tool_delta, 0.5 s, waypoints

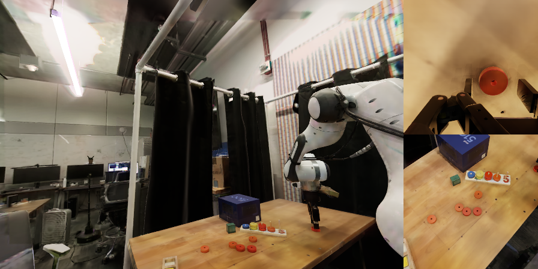R 539 352 859, 0 100 0, -41 0 -91, 54. Camera 379, 1 -14 99, 100 5 0

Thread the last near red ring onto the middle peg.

R500500515500500500499
